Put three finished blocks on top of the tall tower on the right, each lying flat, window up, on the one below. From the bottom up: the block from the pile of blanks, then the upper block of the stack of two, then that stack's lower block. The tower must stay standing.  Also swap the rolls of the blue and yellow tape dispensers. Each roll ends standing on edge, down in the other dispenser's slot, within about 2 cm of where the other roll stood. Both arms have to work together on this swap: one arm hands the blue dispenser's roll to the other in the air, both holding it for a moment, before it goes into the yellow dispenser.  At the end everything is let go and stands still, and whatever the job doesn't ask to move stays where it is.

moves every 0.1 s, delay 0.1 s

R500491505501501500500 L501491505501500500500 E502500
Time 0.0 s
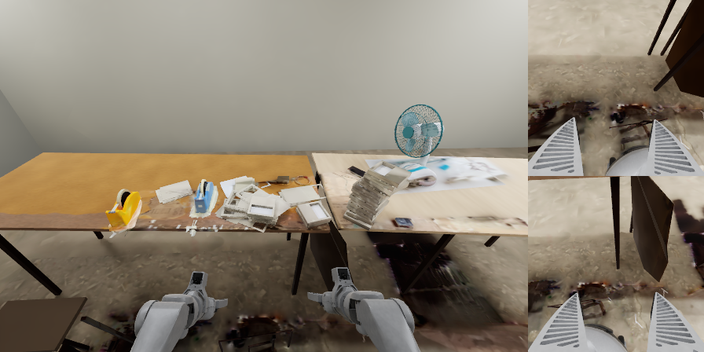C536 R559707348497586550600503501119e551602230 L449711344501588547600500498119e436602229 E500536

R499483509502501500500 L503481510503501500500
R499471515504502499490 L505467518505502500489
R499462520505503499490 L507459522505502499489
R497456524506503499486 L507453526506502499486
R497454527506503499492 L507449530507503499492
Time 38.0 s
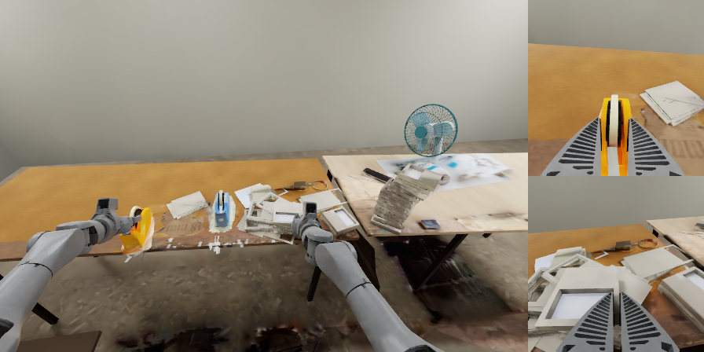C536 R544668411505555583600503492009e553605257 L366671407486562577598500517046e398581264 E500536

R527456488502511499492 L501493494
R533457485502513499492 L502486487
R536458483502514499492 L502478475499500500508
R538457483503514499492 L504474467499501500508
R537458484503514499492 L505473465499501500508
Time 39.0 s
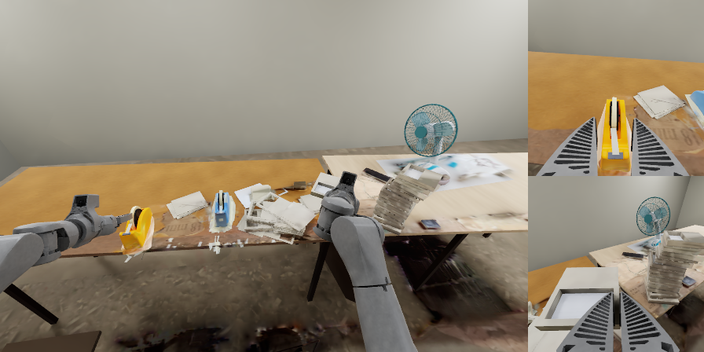C536 R582624396547545576585501447009e542604252 L369652390487561578599500516059e392579242 E500536

R544470481501516500492 L500501498
R547470481501516500492
R551474480501517499492
R552477480501517499492e483487519
R549481482501515500492e483486520
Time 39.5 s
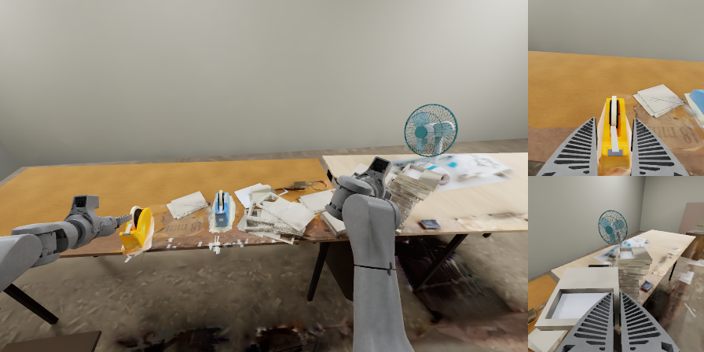C536 R608611386568543559565499424009e535599258 L369652389487561578599500516059e392579241 E500536

R540486485500513501492
R529489489500510501492
R521492492500507500492
R511497496500503500492
R505500497e495496502
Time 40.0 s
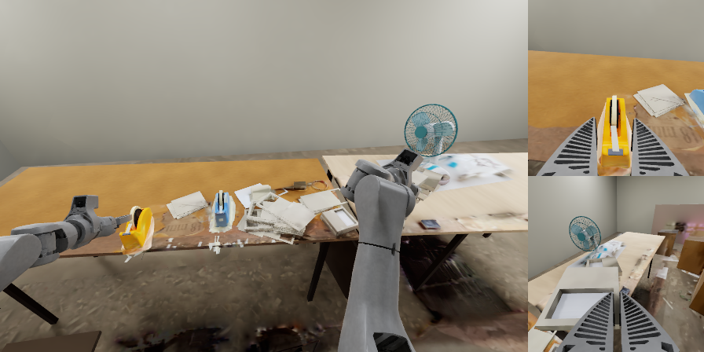C536 R621606381576543549554501416009e531595265 L369652389487562578599500516059e392579241 E500536

R502501498e495497501
hold
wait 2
B499494506
B499490511
B499485516
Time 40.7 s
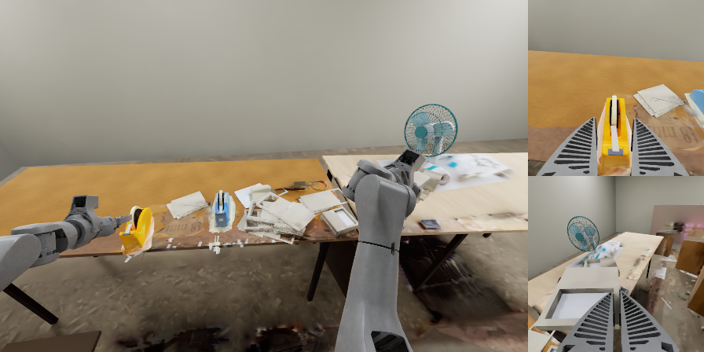C536 R622606380576543548553500416009e531595266 L369652389487562578599500516059e393579240 E500536

B499482516
B499481519
B499480519
B499480519
B499480519
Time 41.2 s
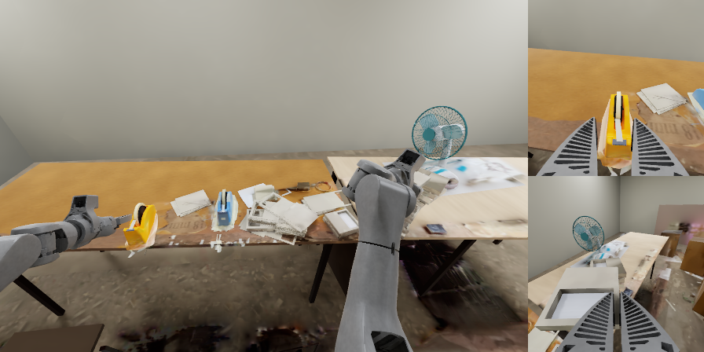C536 R623602381576543548554500416009e533590267 L371648390487562578599500516059e394574242 E500536

B499480519
B499480519
B499480519
B499480519
B499481519
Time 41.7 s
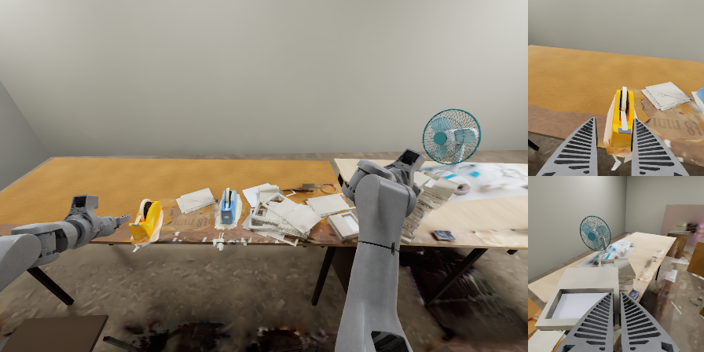C536 R621602380576543549554500416009e531591264 L369648387487562578599500517059e392575239 E500536

B499481519
B499481519
B499481519
B499480519
B499480519
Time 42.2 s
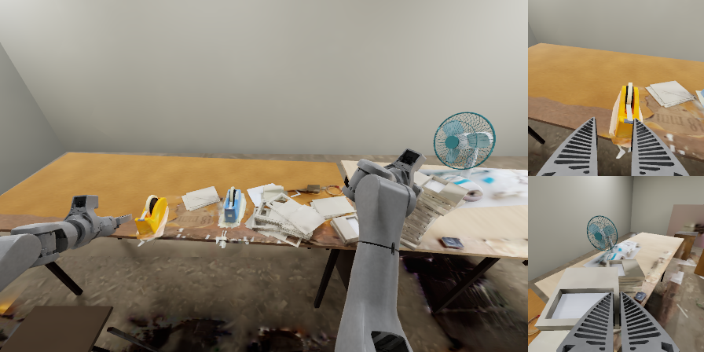C537 R620604376576543548553500415009e529593262 L368650386488562578599500516059e390577238 E500536

B499480519
B500480519
B500480519
B500480519
B501480519
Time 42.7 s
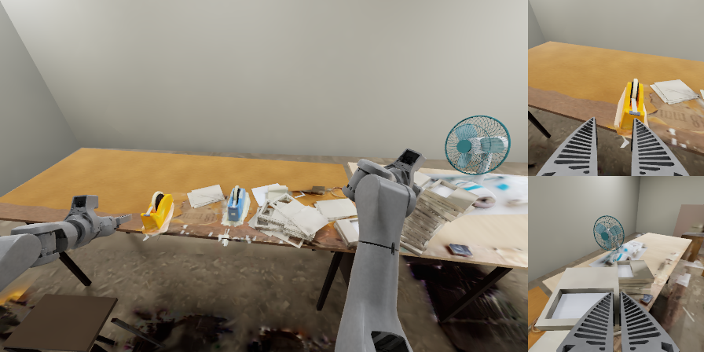C537 R620604380576543549555500416009e530592264 L367650386486562578598500517059e392576239 E500536

B501485513
B501489508
B501493503
hold
hold
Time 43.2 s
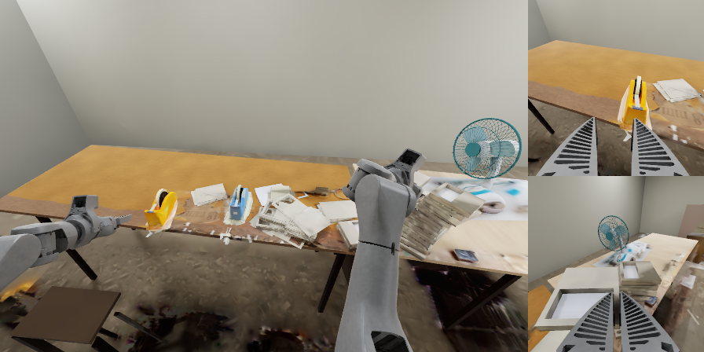C536 R622603379576543548553500415009e531591266 L370649389487562578599500516059e392575241 E500536

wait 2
R509500499
R518501498499501501492
R532500496499501502492
R541499497499500503492
R549497495498500503492
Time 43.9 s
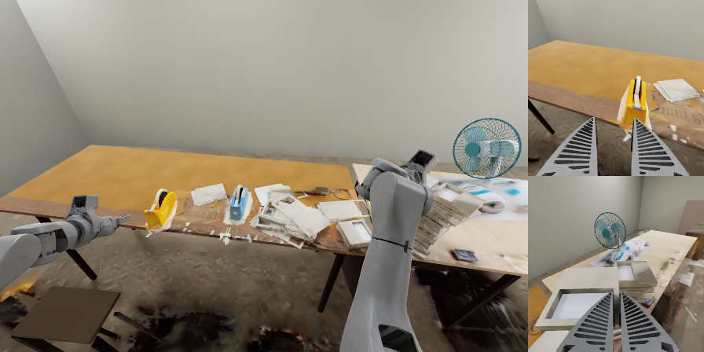C536 R634605377575547546552501415009e536592270 L369649389487562578599500516059e392575241 E500536

R552497495498499503492
R553496496498500503492
R554496495498500503492e533495528
R551497497499499503492
R550498496498500503492
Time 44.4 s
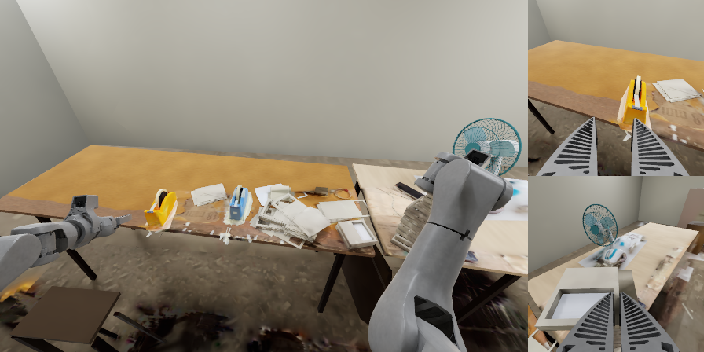C536 R660605373572554545552501415009e550591281 L369649389487562578599500516059e392575241 E500536

R538503497
R526507499
R513514500
R506516500
R501516500
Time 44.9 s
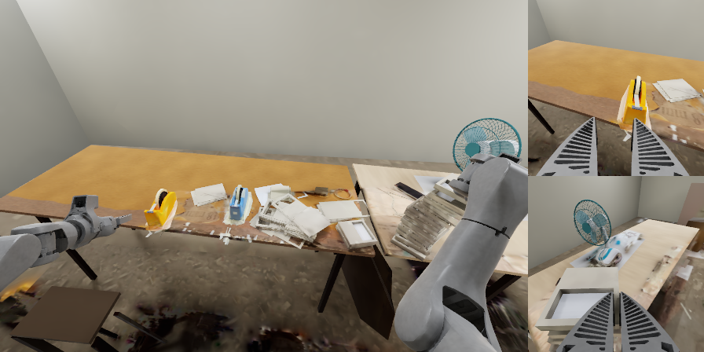C536 R669611375571555544553501415009e558592286 L366651389487562578599500517059e390577241 E500536

R500515500
R500510500
R499506500
R499502501
R500502501
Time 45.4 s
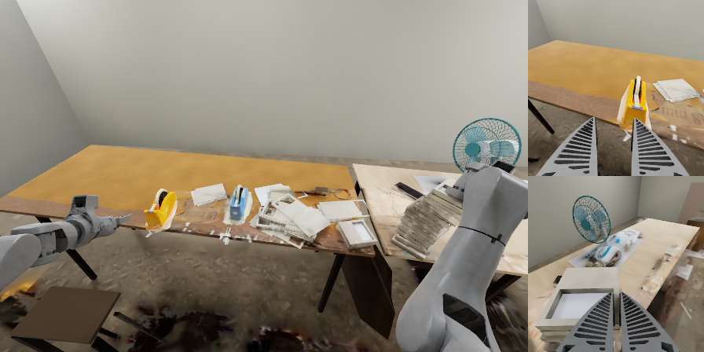C536 R669615374571555544553501415009e557594284 L366651389487562578599500517059e390577241 E500536

hold
hold
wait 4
R500500500499500501524
R500500500499500501524
R500499500500500500520
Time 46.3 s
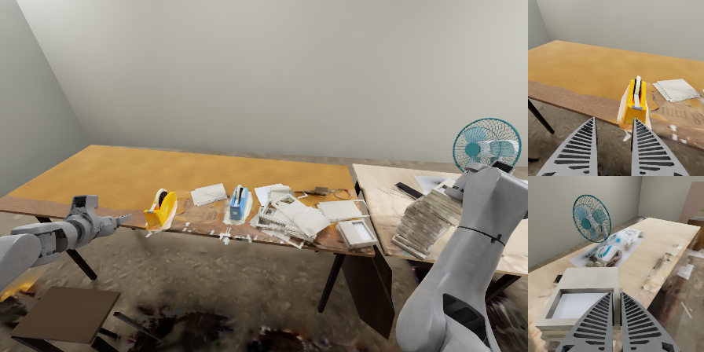C536 R669615375570556544553501415028e558594284 L366651389487562578599500517059e390577241 E500536

hold
hold
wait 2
R498489499
R496479498
R484474494501498499500
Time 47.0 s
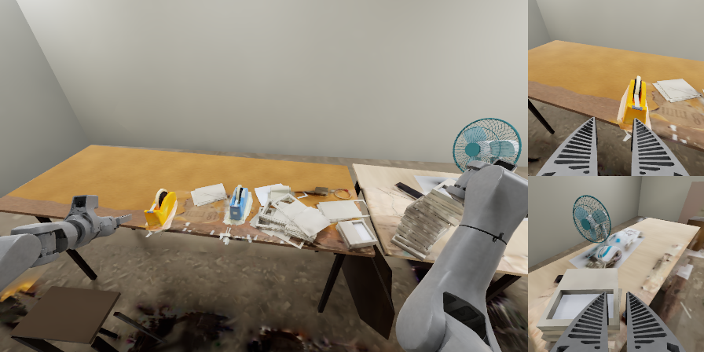C536 R669613374570556544553501415031e557594283 L366651389487562578599500517059e390577241 E500536

R472473490502496499500
R458485484502492498500
R449496479502490496500e494527447
R449503472501490495500
R448503474501490496500
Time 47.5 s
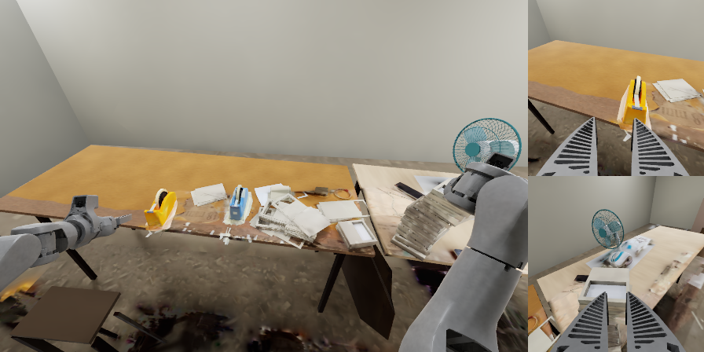C536 R647602368566549557564502423031e554600267 L366651389487562578599500517059e390577241 E500536

R447510481502488496500
R447518487502485497500
R460533497499482498500
R471542508498481498500
R484550518497481499500
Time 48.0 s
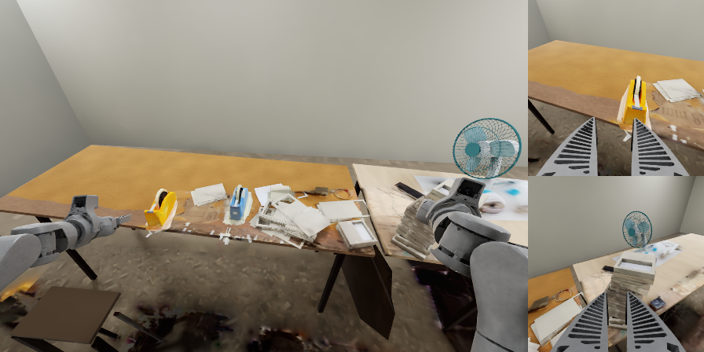C536 R624612366549545575583501444031e557606239 L366651389487562578599500517059e390577241 E500536

R491554523495481500500
R497554525495482500505
R496552527496481500505
R497552527496481500505
R498551527496482499500
